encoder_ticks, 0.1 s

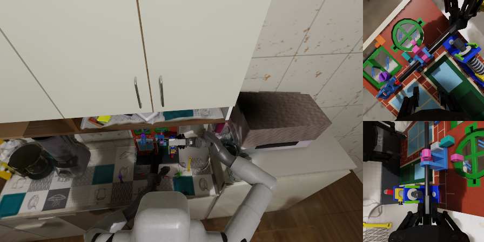R joints 87 41 -87 -91 25 24 37, 559 -25 258, 47 56 -68, 80 5 60, 15. L joints -13 29 53 -100 8 17 48, 519 98 204, 97 -7 23, 10 -77 -63, 34. Camera -78 -32 1231, 63 -2 -77, -1 -100 2
3039,2513,1053,1014,2332,2317,2469,15,1902,2377,2649,909,2143,2239,2596,34

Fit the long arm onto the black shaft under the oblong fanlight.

3039,2513,1053,1014,2332,2317,2469,0,1896,2438,2658,862,2170,2364,2526,35
